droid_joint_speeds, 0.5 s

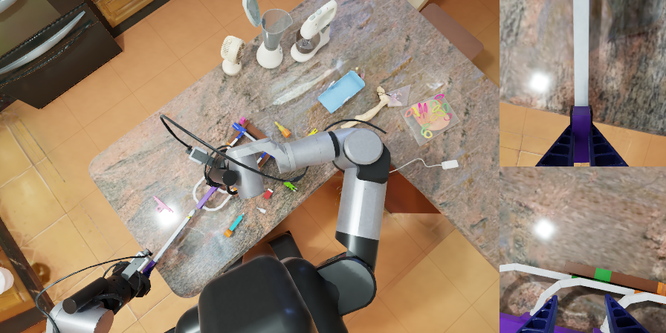R joints -88 -58 70 -117 -72 65 -44, 409 -35 110, 38 34 -86, 64 -77 -2, 42. L joints 21 65 29 -144 84 90 119, 201 296 66, 13 -29 -95, -89 -45 1, 14. Camera 223 -84 960, 15 -7 -99, -43 -90 0

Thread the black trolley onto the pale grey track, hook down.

[0.07, 0.01, -0.12, -0.17, -0.22, 0.02, -0.24, 0.59, -0.02, 0.17, -0.11, -0.03, -0.04, -0.08, -0.14, 1.00]
